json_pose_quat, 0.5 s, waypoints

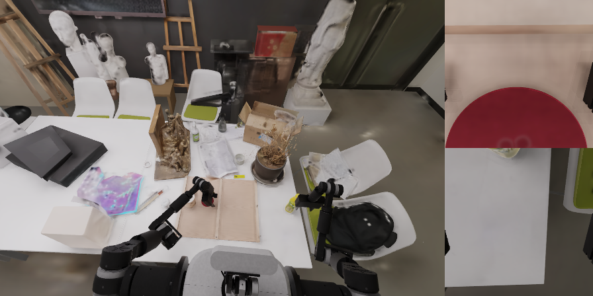R 483 -434 217, 2 -1 -100, 1 -100 1, 80. L 573 136 26, -1 -37 -93, -100 0 0, 80. Camera -55 58 1410, 63 3 -78, 8 -100 3
{"right": {"position": [0.483, -0.434, 0.217], "rotation": [0.003, 1.000, 0.003, 0.008], "gripper": 0.080}, "left": {"position": [0.573, 0.136, 0.026], "rotation": [0.136, 0.694, -0.694, 0.133], "gripper": 0.080}}

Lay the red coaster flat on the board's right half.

{"right": {"rotation": [0.003, 1.000, 0.004, 0.007]}, "left": {"position": [0.574, 0.151, 0.019], "rotation": [0.135, 0.696, -0.692, 0.132]}}
